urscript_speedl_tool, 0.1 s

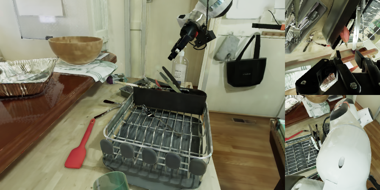R 137 185 759, -54 71 -45, 15 -45 -88, 33. Camera 454, 1 45 89, 100 -3 0

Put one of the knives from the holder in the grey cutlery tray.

speedl(in_tool([0.009, 0.016, 0.038, -0.07, -0.03, -0.07]), a=5)
rq_move(154)
